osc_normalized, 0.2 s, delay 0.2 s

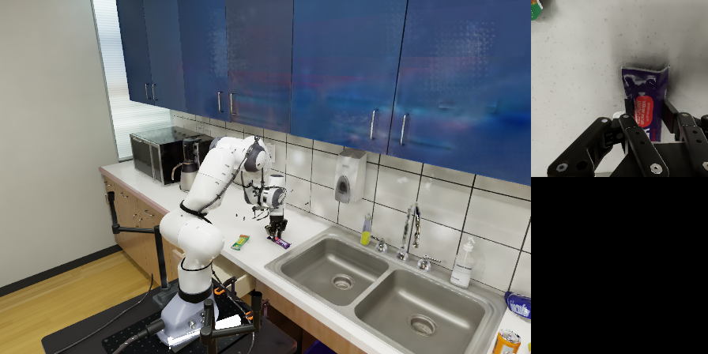R 583 172 205, 0 0 -100, 100 -6 0, 36. Camera -471 -833 1081, 65 67 -35, 72 -70 0

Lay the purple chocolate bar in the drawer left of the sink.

[-0.254, 0.200, 0.064, 0.001, -0.009, 0.068, 1.00]
